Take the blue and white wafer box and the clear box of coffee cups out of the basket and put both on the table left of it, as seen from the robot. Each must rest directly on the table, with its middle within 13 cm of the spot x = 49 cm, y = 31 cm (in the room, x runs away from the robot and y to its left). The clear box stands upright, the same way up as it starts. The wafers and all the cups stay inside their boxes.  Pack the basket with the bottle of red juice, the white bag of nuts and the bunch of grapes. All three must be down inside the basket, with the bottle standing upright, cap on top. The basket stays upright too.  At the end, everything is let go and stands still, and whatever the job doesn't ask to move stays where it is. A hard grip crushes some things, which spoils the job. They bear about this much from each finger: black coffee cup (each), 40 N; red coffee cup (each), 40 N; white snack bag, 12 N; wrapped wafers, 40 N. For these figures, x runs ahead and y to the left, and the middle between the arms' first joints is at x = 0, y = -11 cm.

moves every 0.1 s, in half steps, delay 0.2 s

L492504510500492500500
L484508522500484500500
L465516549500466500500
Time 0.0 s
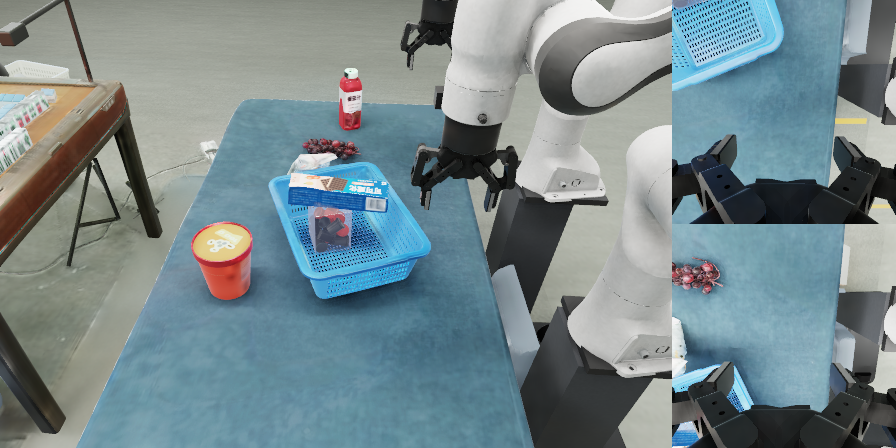C540 R556618526499600499600501495085e675534521 L549620401501600499600499495085e666533396

L447524571500450500500
L426536597502432498500
L412546611502422496500
L400552620504414496500
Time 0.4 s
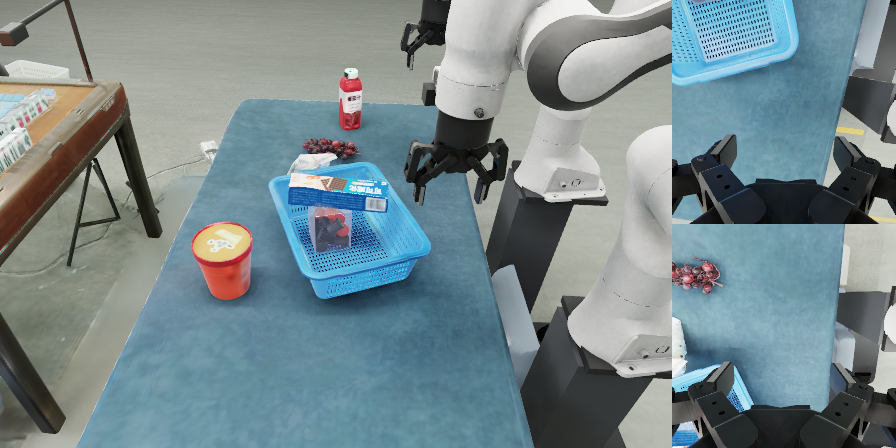C540 R556618526499600499600501495085e675534521 L545620407498600498599502511085e663532397

L394554622504410494500
L392554622504408494500
L392554624506406496500
L390552626506406496500
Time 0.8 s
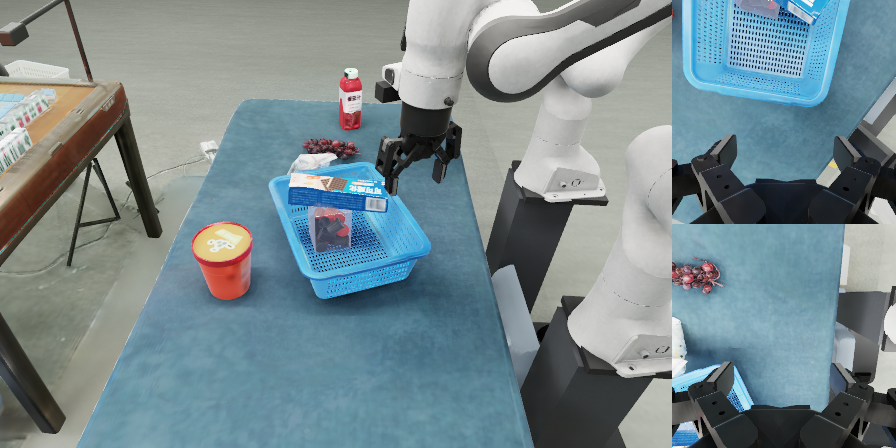C540 R556618526499600499600501495085e675534521 L534626424498600498587503550085e647527402

L392552626506406496500
L392552622506408496500
L392554618504410496500
L402556604502418496500
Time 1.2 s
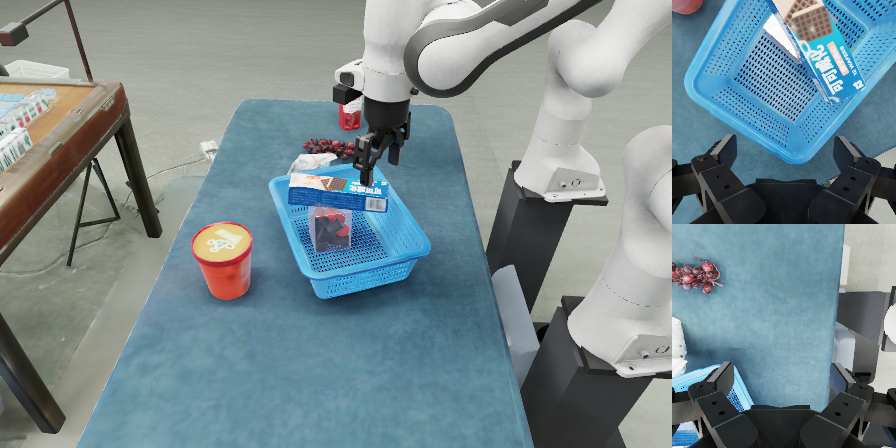C540 R556618526499600499600501495085e675534521 L521631442499600499555502584085e627526406

L411558591502426496500
L429562573502446498500
L443562559502462498500
L461556543500478498500
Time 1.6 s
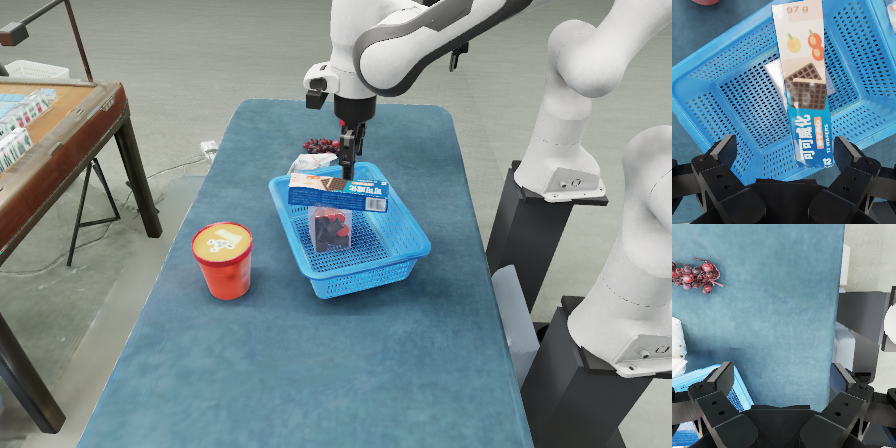C540 R556618526499600499600501495085e675534521 L509637456499600500518500598085e609529407

L474546528500488498500
L482532518500494500500
L486520510
L488512508
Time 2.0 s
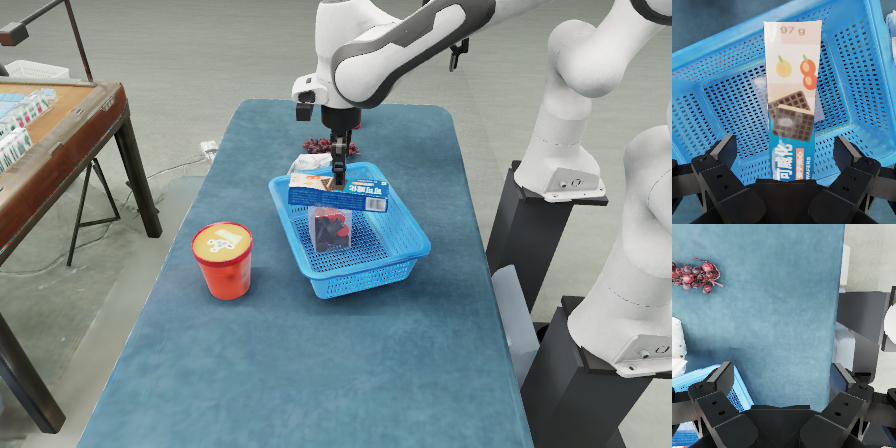C540 R556618526499600499600501495085e675534521 L505644461501600501506499600085e599532407

L490508506
L490508506
L490510506
L492510506
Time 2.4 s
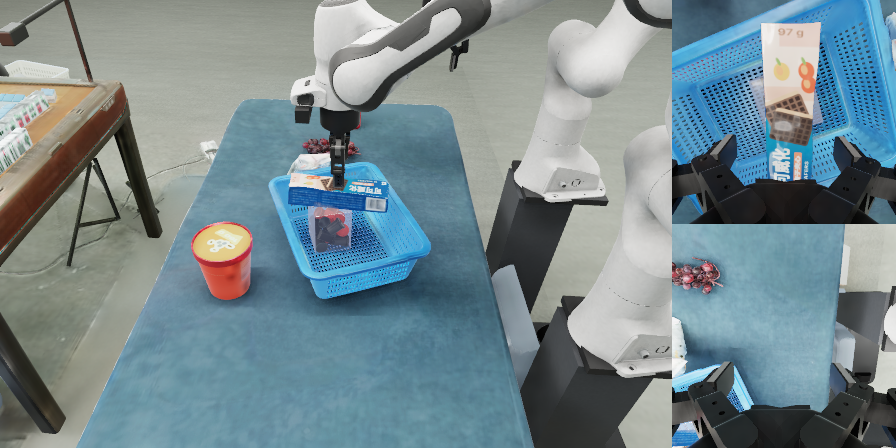C540 R556618526499600499600501495085e675534521 L504645462501600501506499600085e598532407

L494508506
L496506504
L496502500
hold
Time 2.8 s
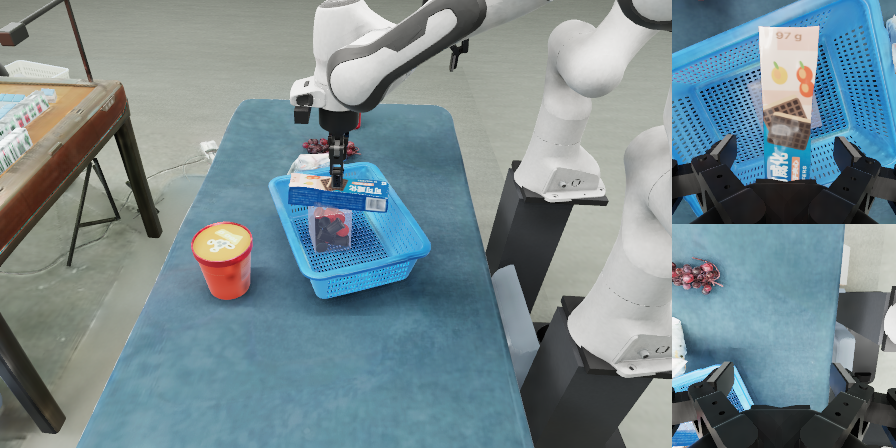C540 R556618526499600499600501495085e675534521 L503646463500600500505500600085e597533407

hold
hold
hold
hold
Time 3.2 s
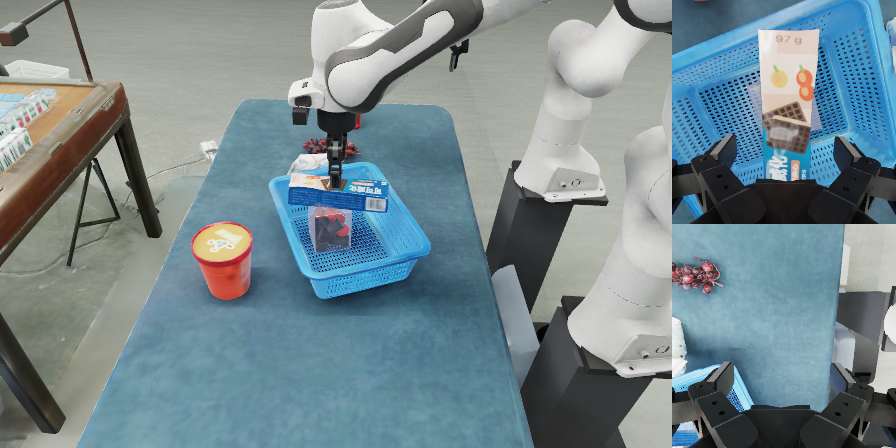C540 R556618526499600499600501495085e675534521 L503646463500600501505499600085e596533408

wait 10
L504512500498500500493
L504526500498498500493
L506548502
L504568502
L502572504
L500568504
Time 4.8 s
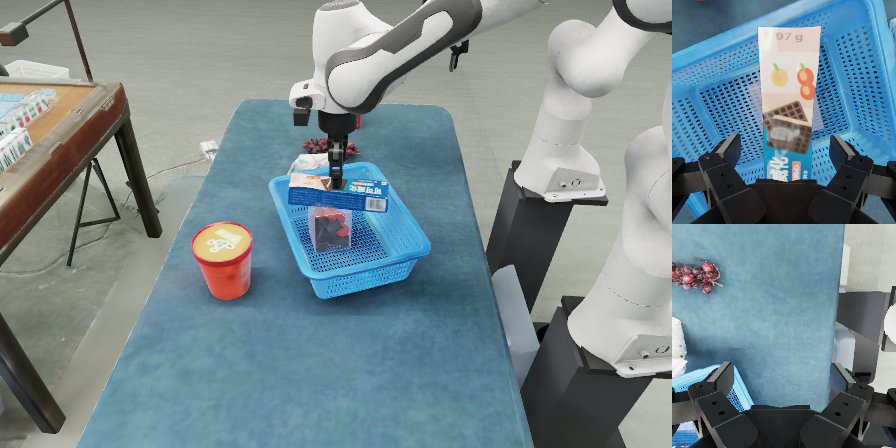C540 R556618526499600499600501495085e675534521 L503648462500600499505501600078e595534408

L498554504
L498542504
L498528504
L498520504
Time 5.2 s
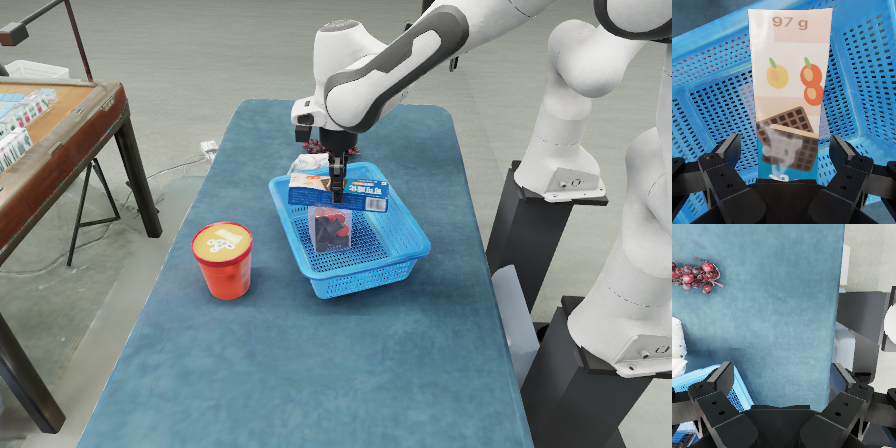C540 R556618526499600499600501495085e675534521 L504656462501600499505501600078e592536408

L498514502
L498512502
L498512502502498502460
L498512502502498502460
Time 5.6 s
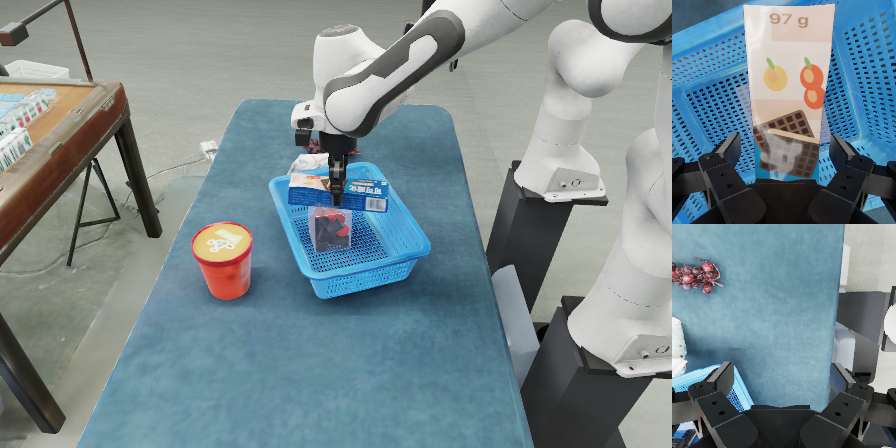C540 R556618526499600499600501495085e675534521 L504658463501600499505501600078e591536408

L500512502502498500460
L500510500500498500460
L500506500500498500460
L500502500500500500465
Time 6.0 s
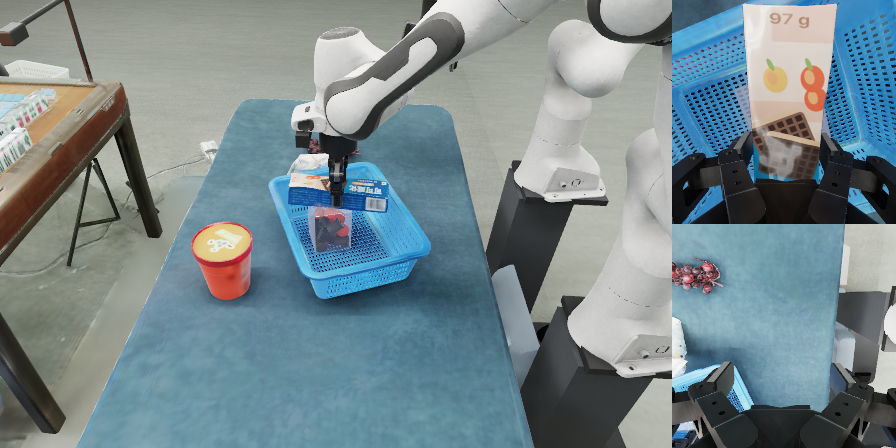C540 R556618526499600499600501495085e675534521 L503659463500600500504500600054e590536408

L500502500500500500465
L500502500500500500465
hold
hold
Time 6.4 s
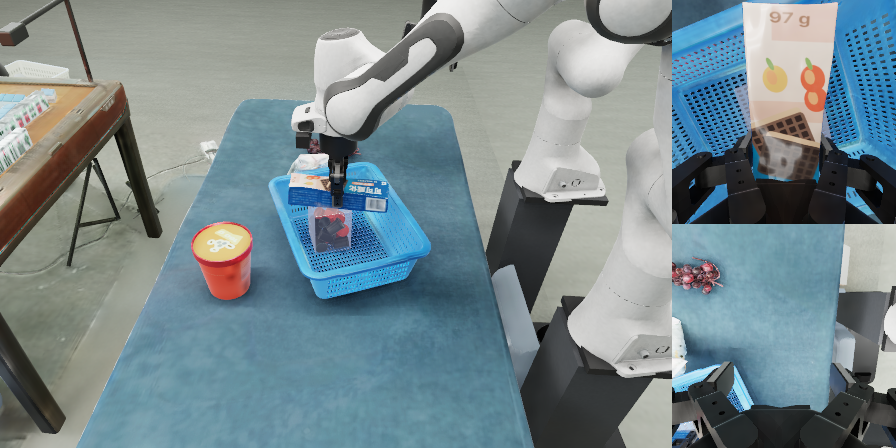C540 R556618526499600499600501495085e675534521 L503659463500600500504500600050e590536408

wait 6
L500486498
L500470494
L501458458500500498490
L505444424
L510444374500500494490
L519448338502502492490
L527456318502502492490
L533464313502502492490
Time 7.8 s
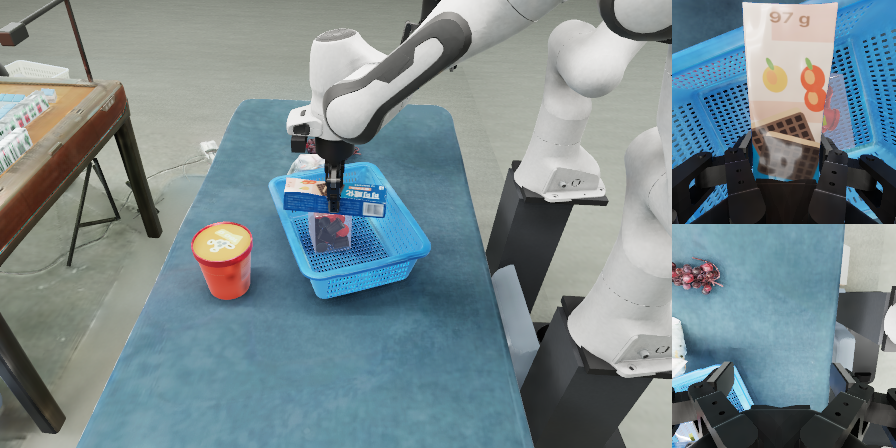C540 R556618526499600499600501495085e675534521 L501657453500600499503501600050e593535406

L537468319502502492490
L539470325504504494490
L537470331504504494490
L535470333504504494490
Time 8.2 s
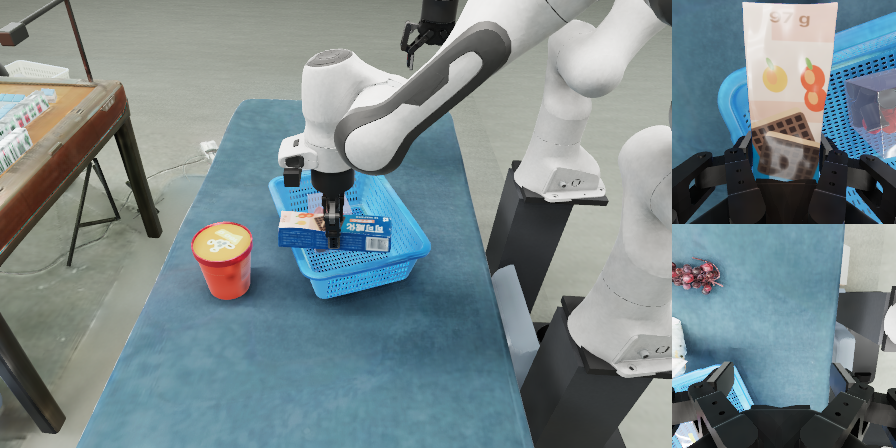C540 R556618526499600499600501495085e675534521 L502656424503600498502502600050e599532401

L533482337504504494490
L531494343506502492490
L528538374506502494490
L522580402506504496490
